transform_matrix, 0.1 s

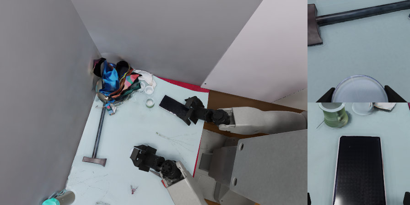R 352 -199 76, 76 -16 -63, -21 -98 0, 89. L 512 81 109, 80 -6 -59, -7 -100 -1, 48. Camera 428 52 966, 8 -25 -96, -95 -30 0
right matrix: 0.620 -0.206 0.757 0.352 -0.131 -0.979 -0.159 -0.199 0.773 -0.001 -0.634 0.076; gripper: 0.089
left matrix: 0.590 -0.075 0.804 0.512 -0.051 -0.997 -0.056 0.081 0.805 -0.008 -0.593 0.109; gripper: 0.048

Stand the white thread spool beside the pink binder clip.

right matrix: 0.617 -0.206 0.759 0.354 -0.135 -0.978 -0.156 -0.199 0.775 -0.006 -0.632 0.078; gripper: 0.090
left matrix: 0.595 0.016 0.804 0.495 0.009 -1.000 0.013 0.116 0.804 0.000 -0.595 0.104; gripper: 0.003
